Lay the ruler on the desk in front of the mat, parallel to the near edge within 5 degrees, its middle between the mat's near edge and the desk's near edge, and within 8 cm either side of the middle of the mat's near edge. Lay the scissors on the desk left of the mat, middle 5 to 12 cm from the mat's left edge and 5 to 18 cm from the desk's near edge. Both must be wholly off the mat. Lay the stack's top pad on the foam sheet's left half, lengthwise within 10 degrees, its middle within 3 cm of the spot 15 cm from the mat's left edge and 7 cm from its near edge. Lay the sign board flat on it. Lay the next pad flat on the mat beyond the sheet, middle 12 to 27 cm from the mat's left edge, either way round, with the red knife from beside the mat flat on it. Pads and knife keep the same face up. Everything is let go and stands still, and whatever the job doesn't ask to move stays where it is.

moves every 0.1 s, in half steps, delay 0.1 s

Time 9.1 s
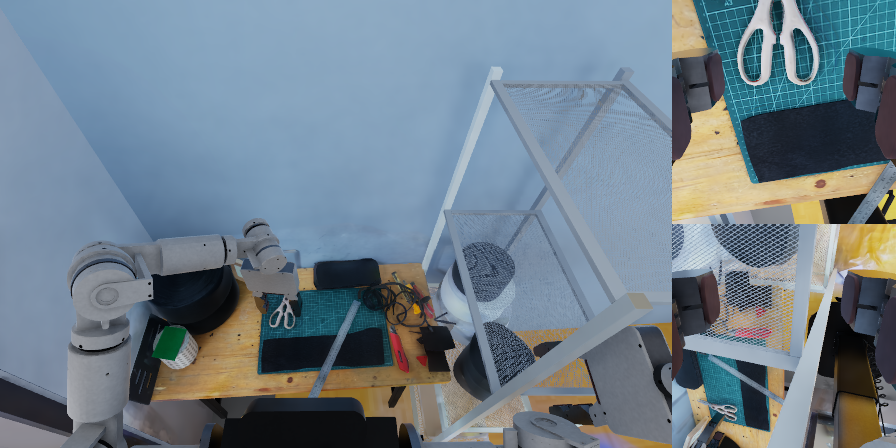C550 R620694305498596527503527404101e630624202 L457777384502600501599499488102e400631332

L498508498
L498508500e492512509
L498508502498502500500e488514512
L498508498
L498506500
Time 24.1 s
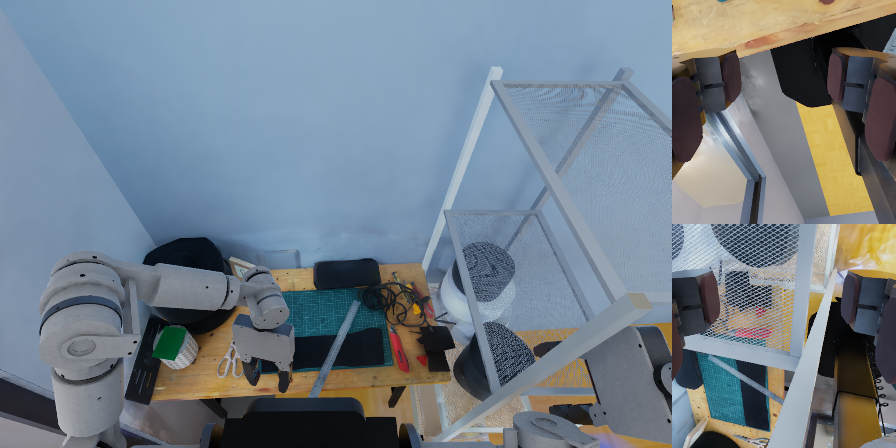C550 R620694305498596527503527404101e630624202 L456777324495597478597500477079e411614314

L524504490500506500500e510512512
L526504488e510514514
L527504486498504500500
L526504488
L526504488498504502500
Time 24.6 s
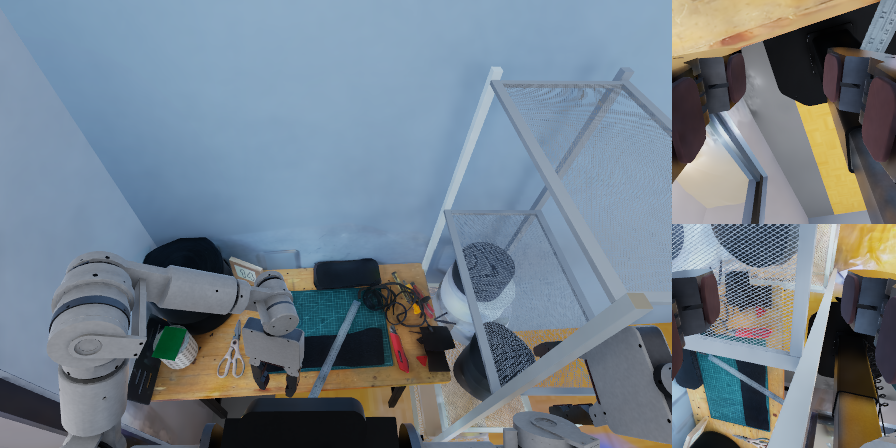C550 R620694305498596527503527404101e630624202 L462777322494597478596500473074e415616315

L524502488498506502500
L522504489
L522504489500502500496
L524506488500504500495
L524508488
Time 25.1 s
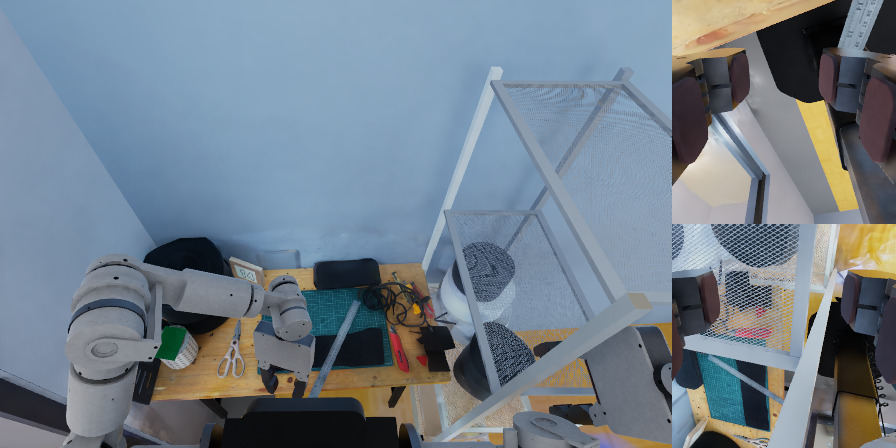C550 R620694305498596527503527404101e630624202 L468778319492597477595501470068e420618316

L524508488500504500500e510514512
L524506488500506500500e510516514
L527506486
L524508488498504500500
L520506489
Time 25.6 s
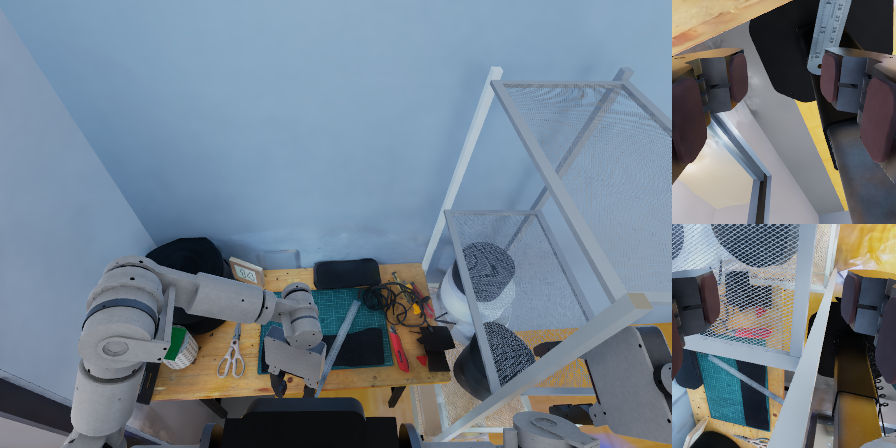C550 R620694305498596527503527404101e630624202 L475780316491597477594500466069e424621317

L520506489498502500495
L518506491498502498495
L515506492
L515504492498502498500e495514515
L513504492e495516519
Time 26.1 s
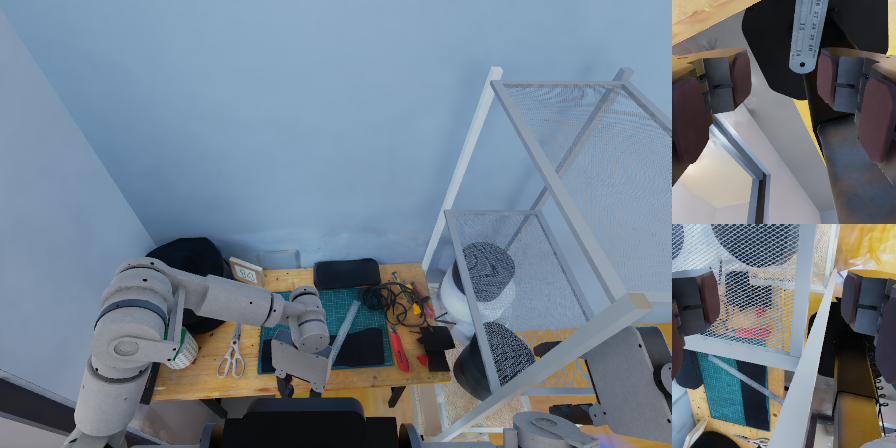C550 R620694305498596527503527404101e630624202 L479782314492597476593499464063e427623318

L513504492496502497500
L511502494
L509502495
L509502495498500498500
L509502495
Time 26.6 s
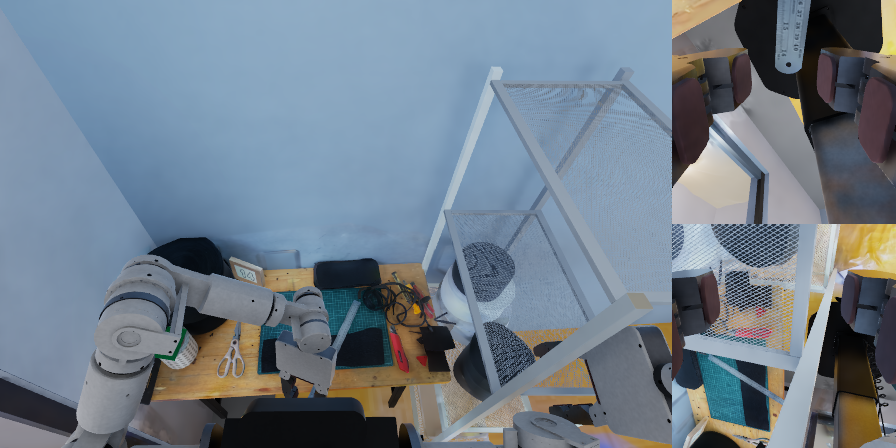C550 R620694305498596527503527404101e630624202 L482782312493596474593497464063e426626321

L507504495
L507502497498502500500
L506502499
L507502497
L505502497
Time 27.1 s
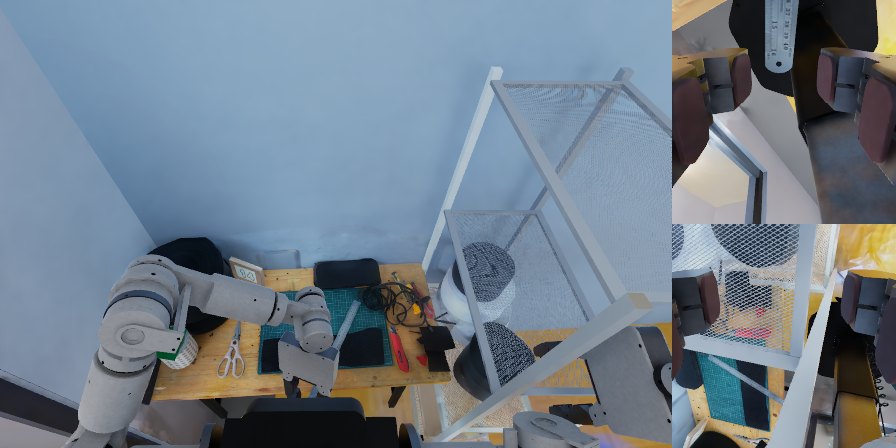C550 R620694305498596527503527404101e630624202 L484783311494596473593495463063e427627322

L505502497
L504502499500502498500
L505502497
L505500497
L504500499
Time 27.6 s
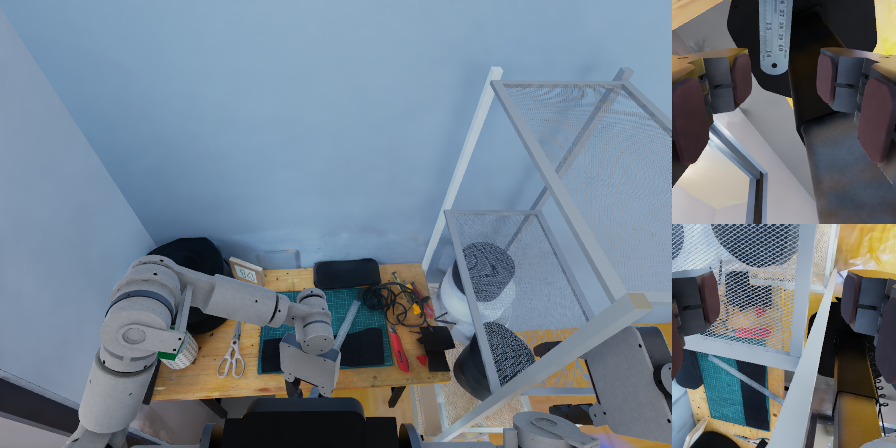C550 R620694305498596527503527404101e630624202 L485783311494596473592495462063e427628322

L504502499498500500500e494508509
L504502499e494508511
L505502497
L505500497
hold
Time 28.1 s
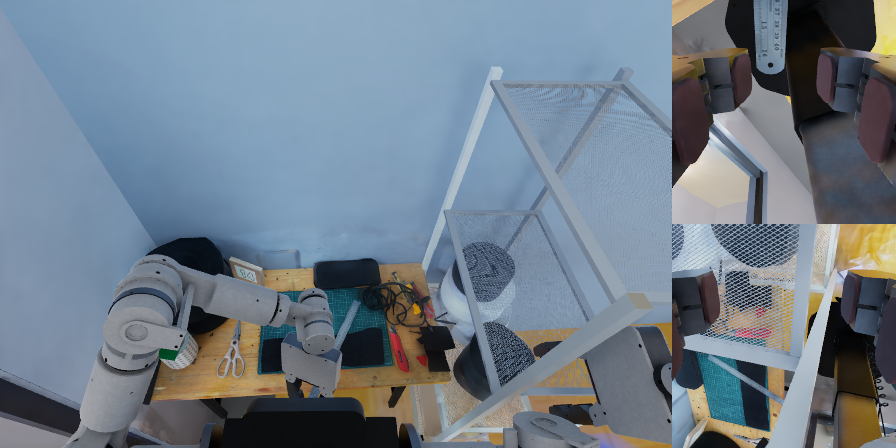C550 R620694305498596527503527404101e630624202 L486784310494596472592494462063e427629323

hold
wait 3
L495508493
L488516486
L484518483498500500500
L484518483
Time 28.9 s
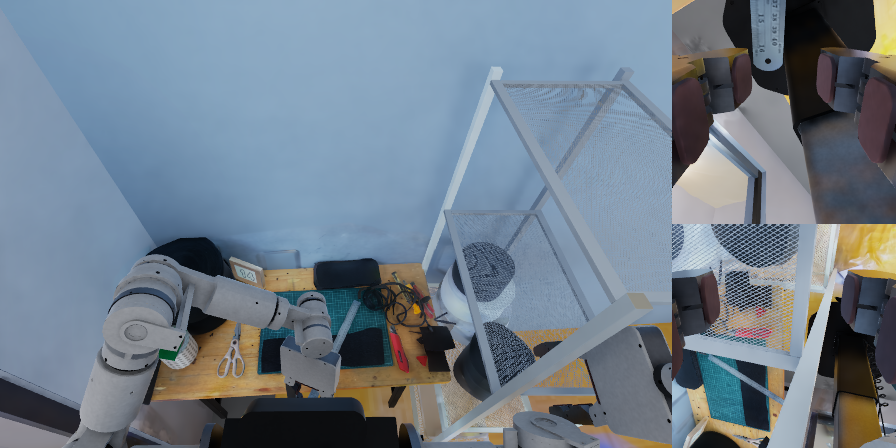C550 R620694305498596527503527404101e630624202 L485786308495596472592494462063e427629323

L484518483
L488514488
L491516492
L495522493
L493526491
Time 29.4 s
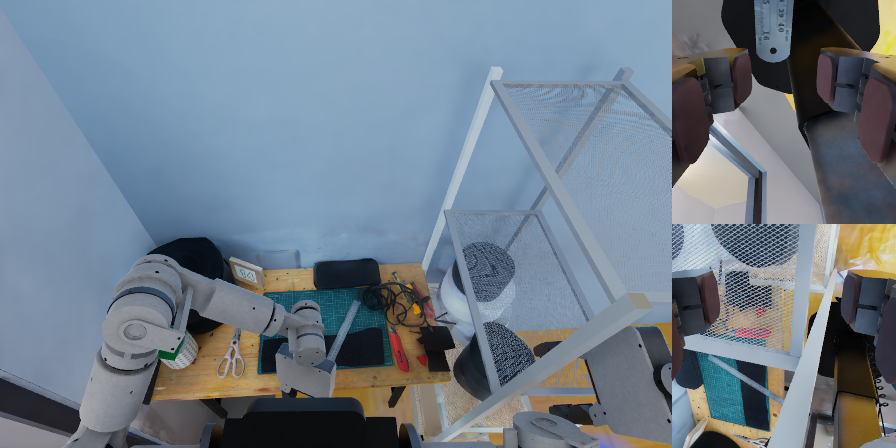C550 R620694305498596527503527404101e630624202 L483790305495596472592493462063e427630324

L503524492498498500500e499526520
L511520494496496499500e498530524
L520512491496492499500
L526504492496490497500
L525500494496490497500
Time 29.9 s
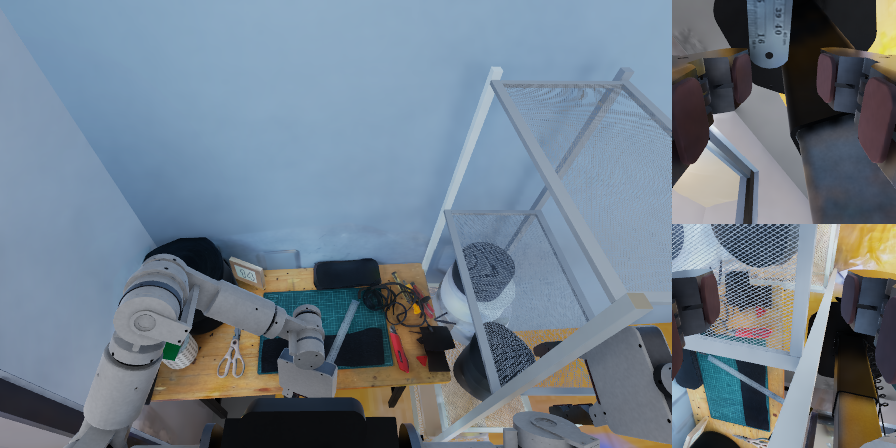C550 R620694305498596527503527404101e630624202 L485795303497595469594492466063e427635327

L525500496498488500500
L529500499498484500500
L529500497498484498500
L527498496498484498500
L518498499498490500500
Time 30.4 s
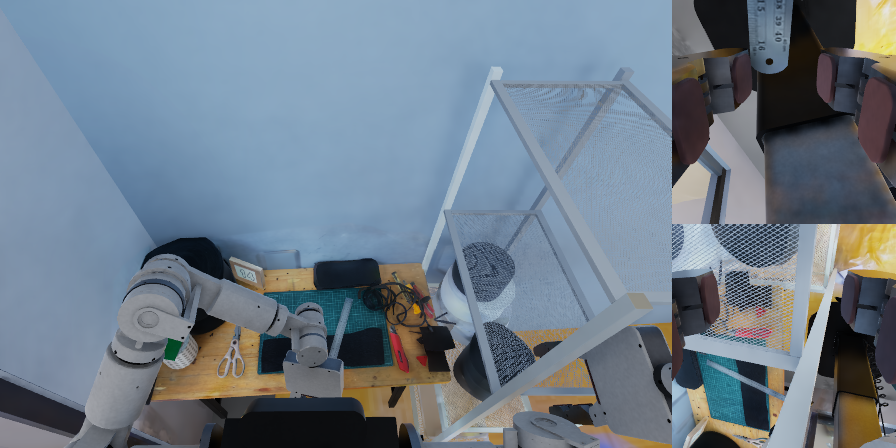C550 R620694305498596527503527404101e630624202 L493795302503595468597490479063e427637329

L520500501498490500500
L526500500498486500500
L528500501498484498500
L528498503498484498500
L518498503498488500500
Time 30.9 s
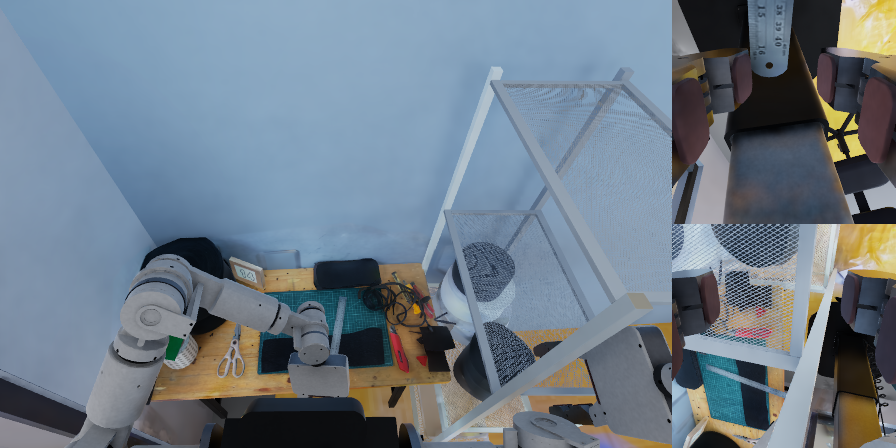C550 R620694305498596527503527404101e630624202 L499794302508594467599489492063e427638330

L520500503498490500500
L526500504500486500500
L528498504500484498500
L528498504498484498500
L517500505498488500500
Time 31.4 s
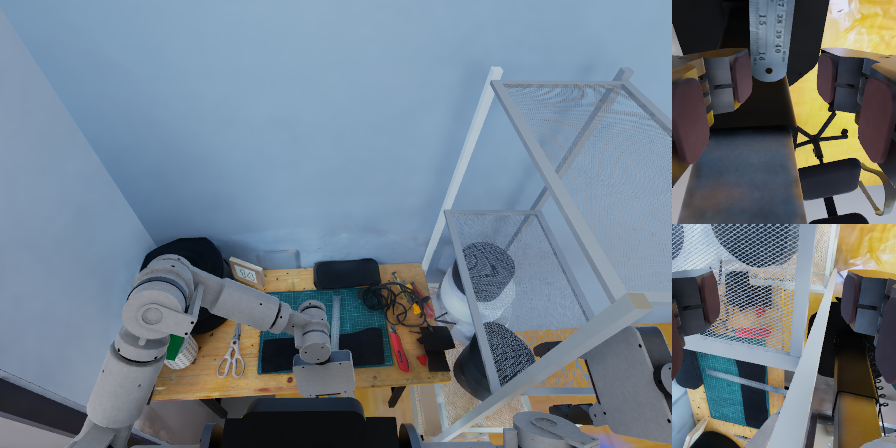C550 R620694305498596527503527404101e630624202 L505794304513594467599489505063e427639330

L506488503
L499476504502498500500
L497472504
L497480504502500498500
L491486507505502493500
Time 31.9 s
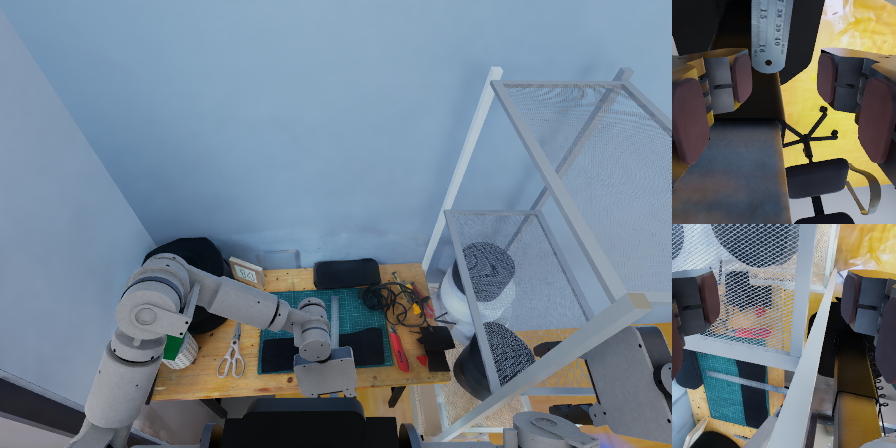C550 R620694305498596527503527404101e630624202 L506791304514594468599489510063e425636329

L482484509506502487500
L480484511506502487500
L480484509501504482500
L478484511496504475500
L480486509496500477500e418500517
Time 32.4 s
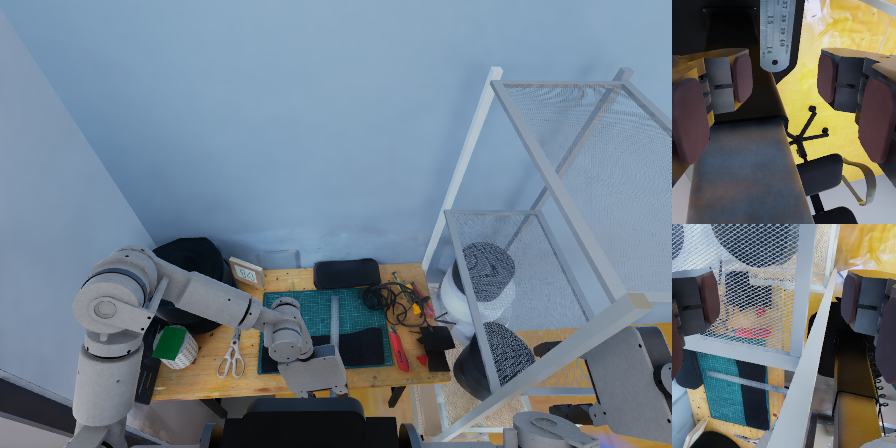C550 R620694305498596527503527404101e630624202 L503786307526592470596474506063e413630329

L482486509496500477500e437490502
L478486511496502475500
L480486513497500479500
L479488519497498479500
L477486517496500475500
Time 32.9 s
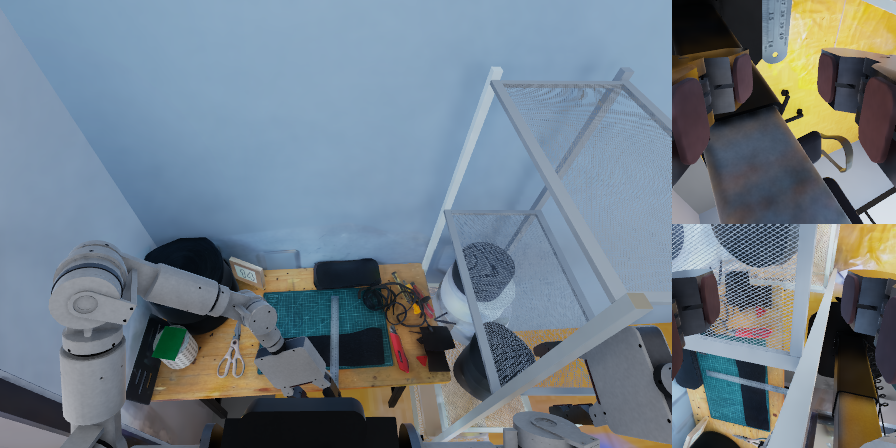C550 R620694305498596527503527404101e630624202 L498782308545582466588453505063e400626328

L482488513495500479500
L482488513495498479500
L480484509496500475500e433536526
L482488513495500479500
L491494507498500489500e448530518
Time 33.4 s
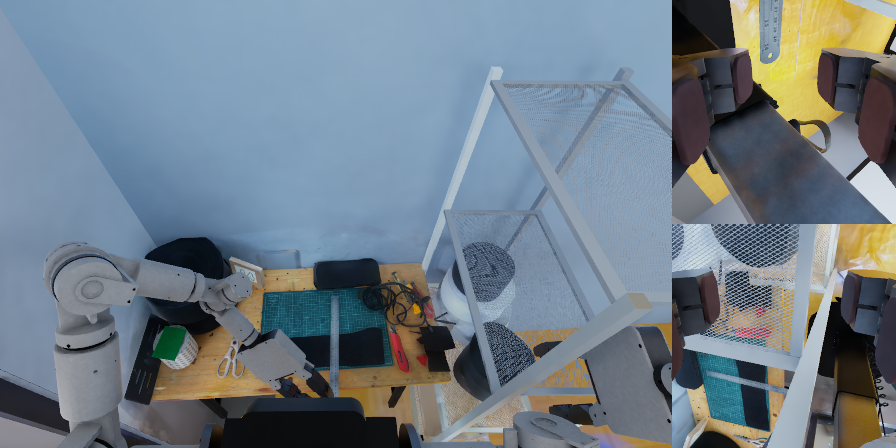C550 R620694305498596527503527404101e630624202 L493778311561570463576436505063e390630331

hold
hold
hold
hold
L501502496e500504502
L498506488496502497500e507508505
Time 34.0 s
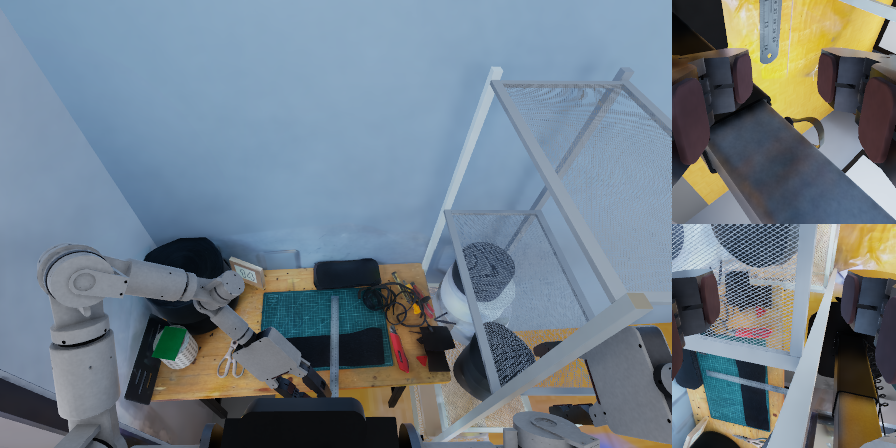C550 R620694305498596527503527404101e630624202 L492778312564567463574433507063e384633333

L493514479494502497500e513514510
L494518473492500497500e522514512
L495520469492502497500e533516511
L497522471495500495500e540520513
L502522478495498493500e544522513
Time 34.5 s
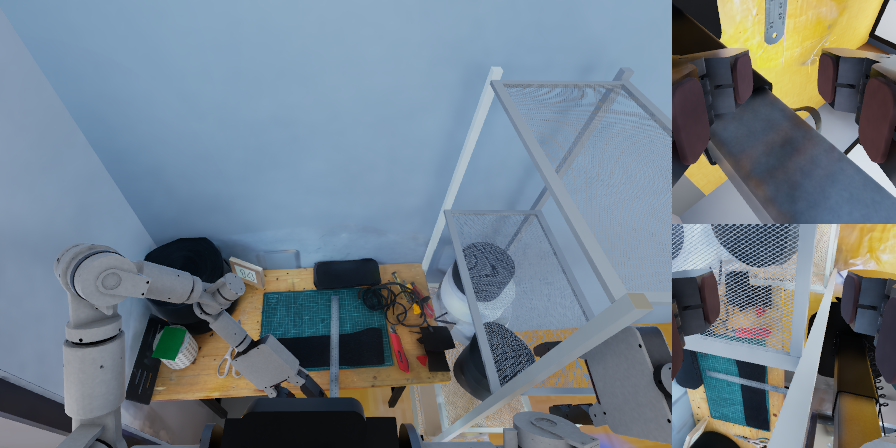C550 R620694305498596527503527404101e630624202 L492781306566563459572431508063e390636336

L506524489497498491500e548526514
L512526500501496492500e549528512
L515526510505496493500e547526510
L515524519508496491500e543526507
L514522525507494493500e539524506
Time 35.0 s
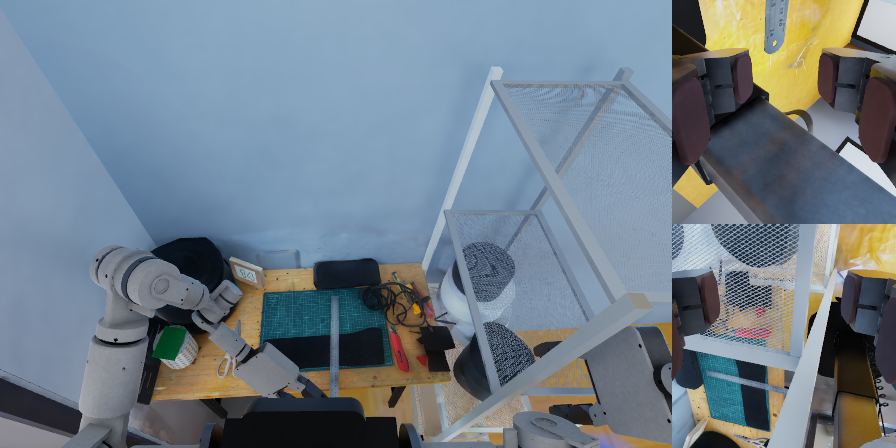C550 R620694305498596527503527404101e630624202 L495786306572558461565424508063e402642338

L510520524509494495500e534520503
L507516519509496495500e524514502
L502512511e514512502
L501506504e506506501
hold
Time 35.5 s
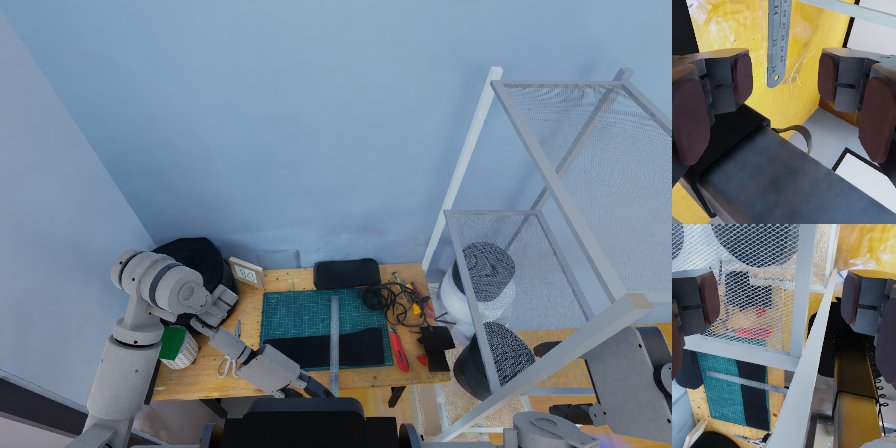C550 R620694305498596527503527404101e630624202 L497790311576557467561421506063e408647339

hold
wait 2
L503510492506498489500
L508518487510496477500
L506514487503496484500e412566532
L509512491502496490496e430554521
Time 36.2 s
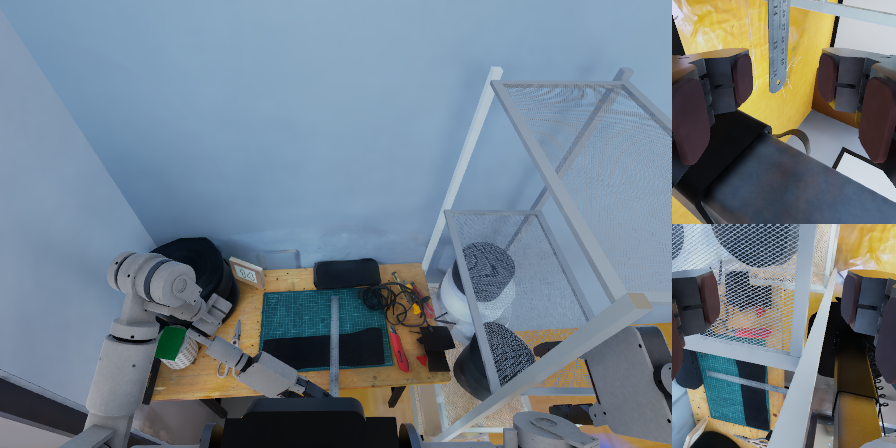C550 R620694305498596527503527404101e630624202 L498793309581551471554416502063e400655344

L515510492504496487500
L514514490502496488500
L507510493501498494500
L509506495
L513506496
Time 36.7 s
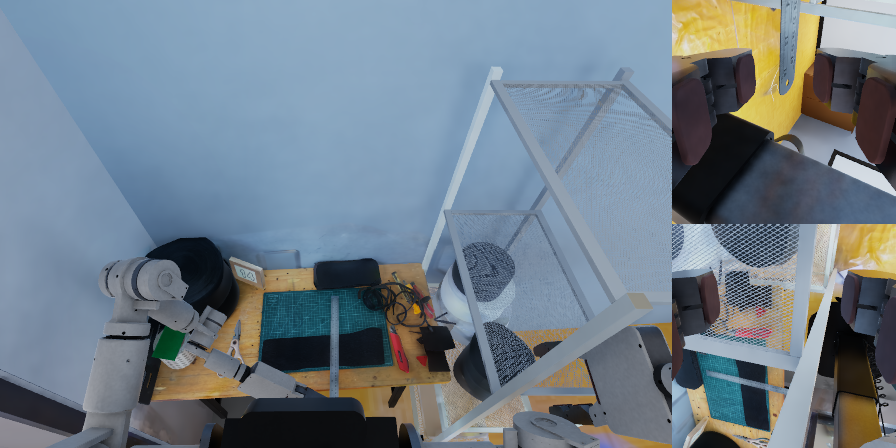C550 R620694305498596527503527404101e630624202 L500796308585546474548412502057e388667347

L513506496
L511506496
L507502497500500500480
L502498498500500500481
L500494500500500500478
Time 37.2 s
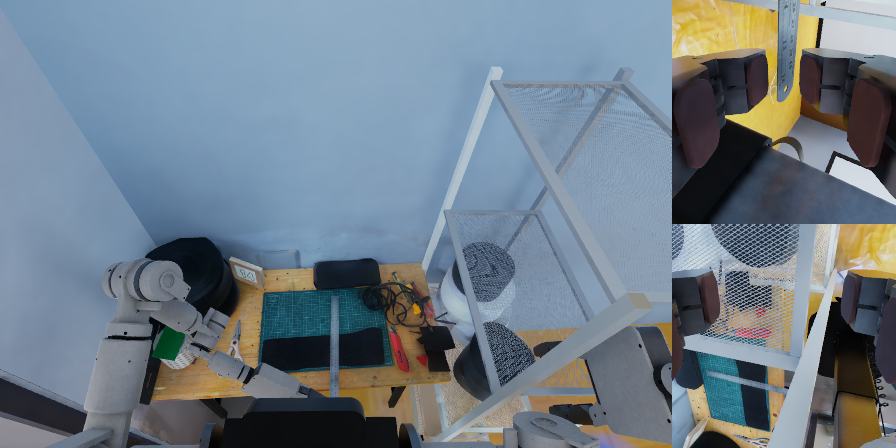C550 R620694305498596527503527404101e630624202 L503797307585545474547412502035e389669348

L500494500500500500483
L500496500
L500496500
L501496496500500500494
L501498494500500500492
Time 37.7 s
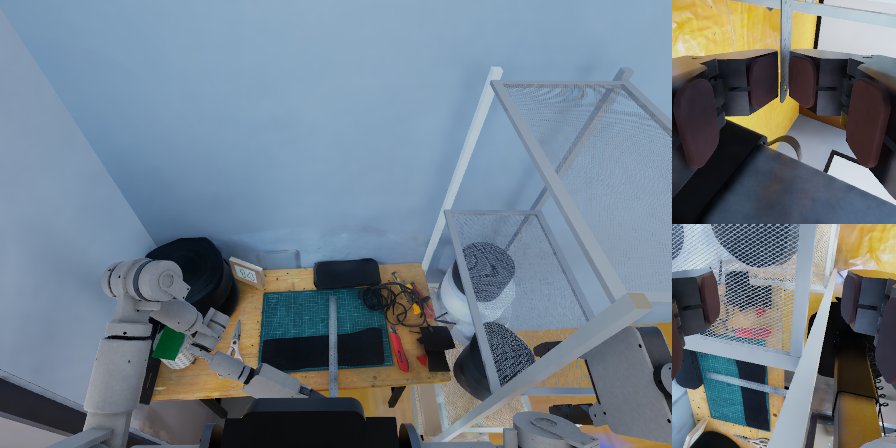C550 R620694305498596527503527404101e630624202 L504795306586545474547412502012e389668348

L499500496
L499500496500500500507
L501498492
L501498492
L499500494
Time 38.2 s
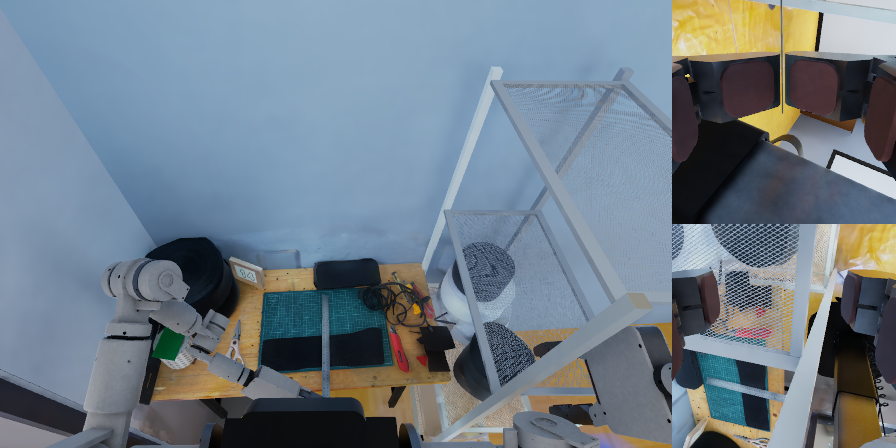C550 R620694305498596527503527404101e630624202 L503796305585545474547412502005e389668348

L499500496
L501500496
L501500496
L501498494
L501498494
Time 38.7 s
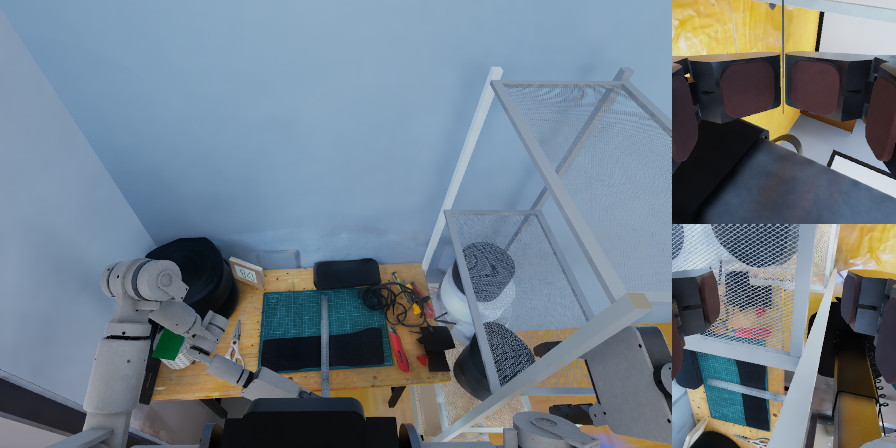C550 R620694305498596527503527404101e630624202 L503796304585545474548412502005e388668348

L501500496
L499500496
L499500494500502498500
L501500494
L501500496
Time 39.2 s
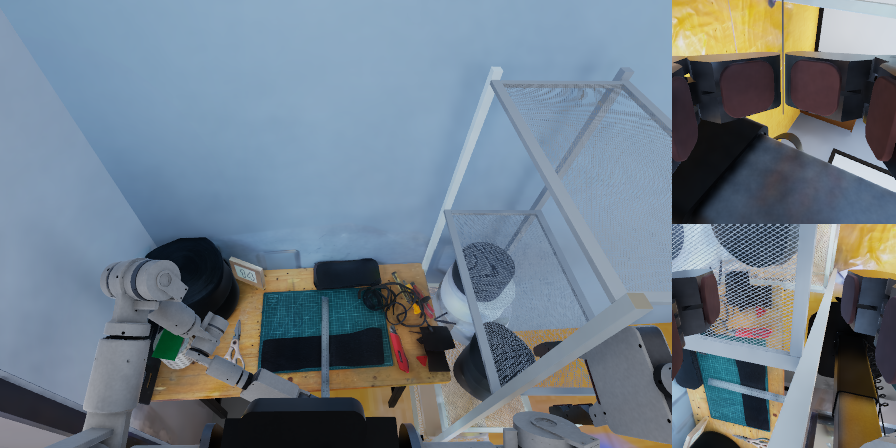C550 R620694305498596527503527404101e630624202 L503795302585545473547412502005e388668348

hold
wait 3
L500492490500506500500
L499486482500510500500
L498484477500512500500
L497482479500512500500
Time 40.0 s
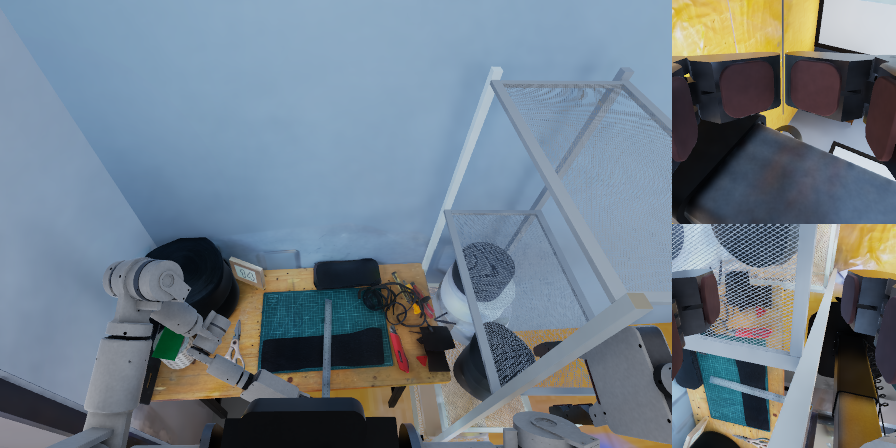C550 R620694305498596527503527404101e630624202 L503793299584544469547412500005e390667347

L498488486502508500500
L495484495502508500500
L490476500500510502500
L489476504502512502500e506462489
L489476504504514501500e498468489
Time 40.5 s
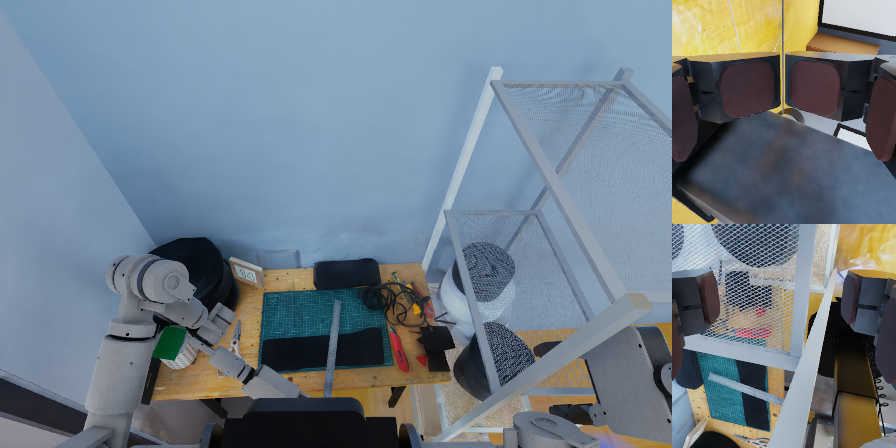C550 R620694305498596527503527404101e630624202 L501788296580545461547412496005e396659346

L491472507502512500500
L489474506502512500500
L491484505502508500500
L490492513504508503500
L487494520505514505500e506476489
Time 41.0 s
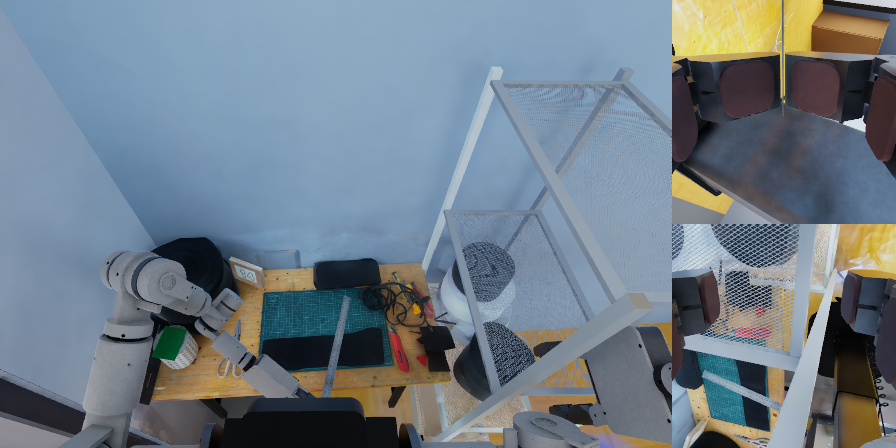C550 R620694305498596527503527404101e630624202 L499782297576546454547412490005e399652343

L486494526507516505500e506474489
L488490526509514506500
L489494516505510505500
L489496518506510503500e499490496
L486496522507514505500e494490497
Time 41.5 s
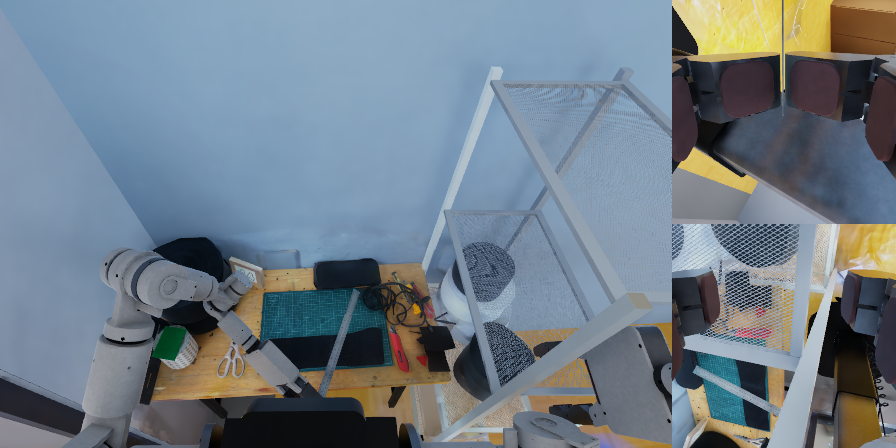C550 R620694305498596527503527404101e630624202 L495781303568552448549416479005e403646340

L490494525507514505500
L488494524507514505500
L489496518505512505500
L489496518506512503500e490498500
L487496520507514505500e483500503
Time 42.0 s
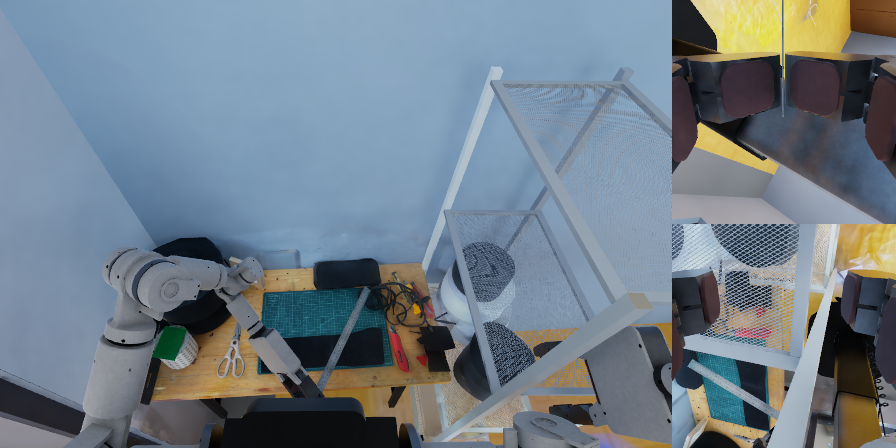C550 R620694305498596527503527404101e630624202 L492780308558558443550419469005e405644339

L490492525507514505500
L486494524507514505500
L489498518506510503500
L489498516506510503500e487508506
L483498517505514505500e482510509
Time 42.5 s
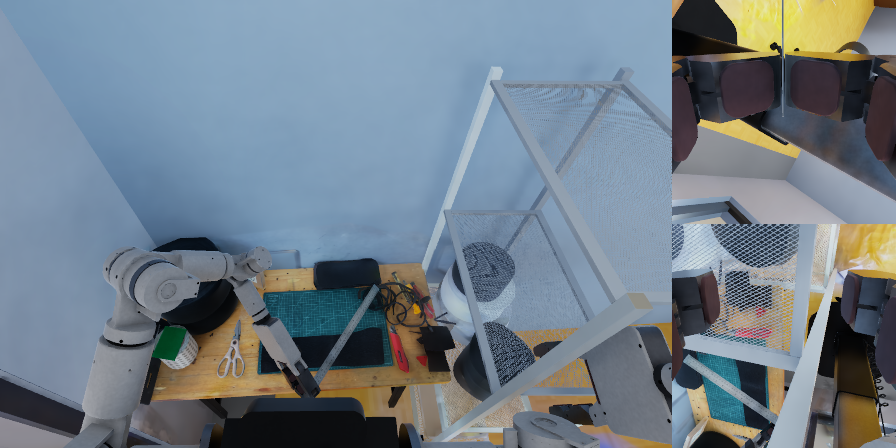C550 R620694305498596527503527404101e630624202 L488779313549564440549424458005e406644339

L485494520505516505500
L483496519505516505500
L488498514506510503500e491506505
L486500512505510505500e483508507
L480496511505514505500
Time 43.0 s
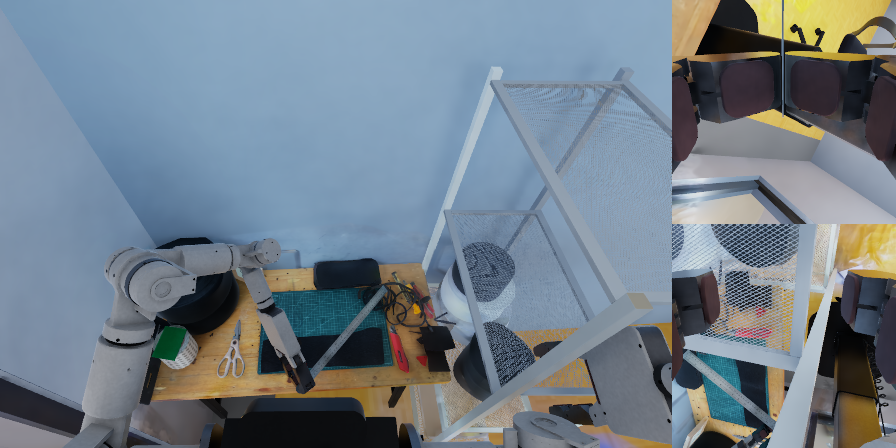C550 R620694305498596527503527404101e630624202 L483778318538569439547428448005e405645339

L479498515505514505500
L477500515505514505500
L484500512504510503500e491514509
L484502510504510503500e482516511
L480500509504514503500
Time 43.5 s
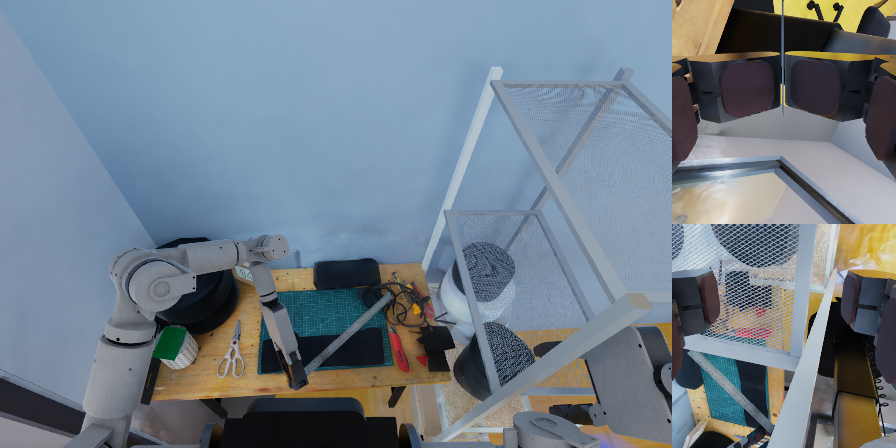C550 R620694305498596527503527404101e630624202 L477778321527573438543433440005e406647340

L476500508505514505500
L474502510505514505500
L476502508503514505500e491516509
L479504507503512505500e484518512
L479502505504512503500
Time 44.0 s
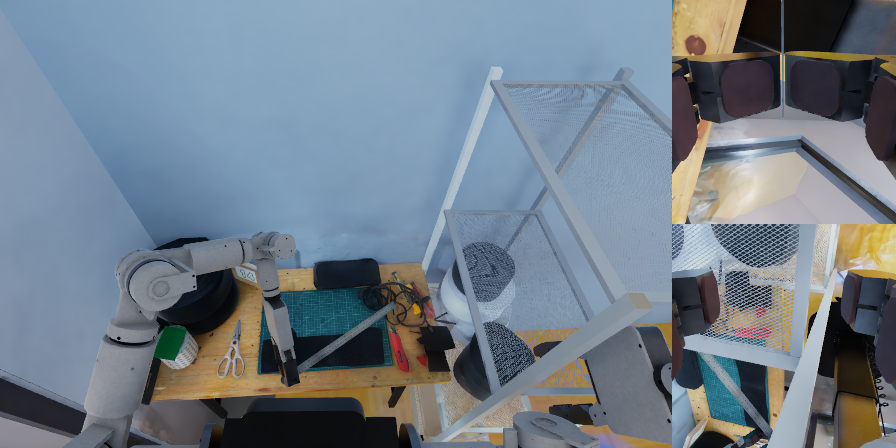C550 R620694305498596527503527404101e630624202 L470779323516577438537437432005e407649342

L475502506506512503500
L473502506503512505500
L473502506503514505500e492516509
L485504506504508503500e482518511
L486502502502508502500
